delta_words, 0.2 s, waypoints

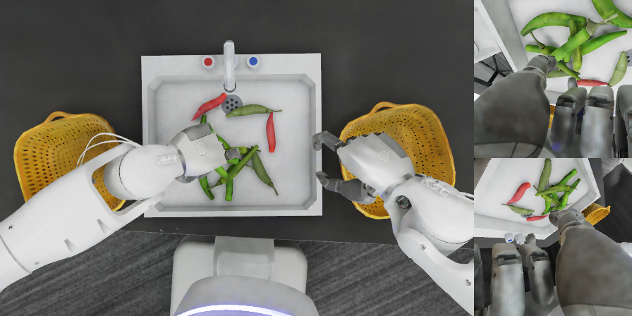R 149 665 -19, -41 91 -3, 7 0 -100, 38, tips -48 -71 198, -46 -117 197, -24 -75 101, -4 -76 95, 16 -83 86. L -50 759 -20, 7 100 -5, 76 -2 65, 35, tips -47 71 200, -45 114 199, -21 73 101, -1 75 98, 17 80 87. Camera 856, -1 100 -2, 100 1 0

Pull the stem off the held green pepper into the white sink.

R right 0 tipleft 1 close 1i500500500 L left 2 down 3 near 2 tipaway 1 cw 1 tipleft 1 open 3t500500500i500499500
